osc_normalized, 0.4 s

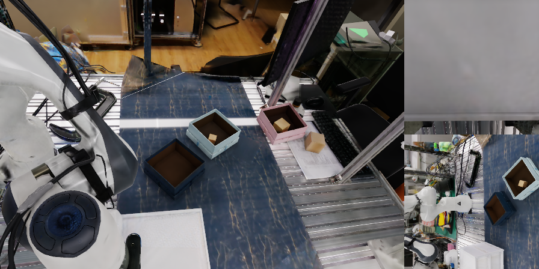R 253 -382 166, 6 3 -100, -3 -100 -3, 60. Camera 317 -508 773, 22 63 -74, 97 -17 15

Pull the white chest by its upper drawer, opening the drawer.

[0.296, 0.024, -0.046, 0.003, 0.016, -0.124, 0.55]
